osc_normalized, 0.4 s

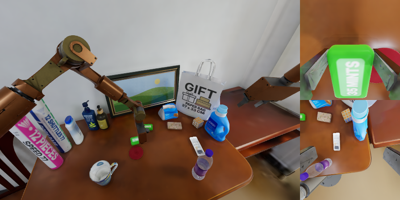R 496 -446 362, 31 16 -94, 13 -98 -13, 84. L 544 60 45, 1 -2 -100, -97 -26 -1, 48. Base. Camera 71 2 716, 79 0 -61, 0 -100 0

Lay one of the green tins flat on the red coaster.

[0.000, 0.000, 0.000, 0.000, 0.000, 0.000, -0.99, -0.340, 0.038, -0.068, 0.023, 0.025, 0.189, 0.11, 0.000, 0.000, 0.000]
